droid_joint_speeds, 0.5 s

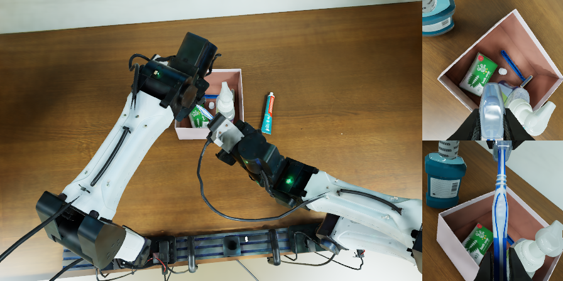R joints 52 70 33 14 20 -15, 278 15 187, 79 48 -37, 60 -71 37, 11. L joints -33 93 93 -67 -15 -76, 341 88 234, 45 2 -89, 66 -68 31, 16. Camera -3 45 865, 33 -1 -94, -8 -100 -1

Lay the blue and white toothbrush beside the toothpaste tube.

[-0.06, -0.20, 0.13, -0.33, 0.01, 0.08, 0.95, 0.19, 0.08, 0.12, -0.08, 0.12, 0.19, 0.90]
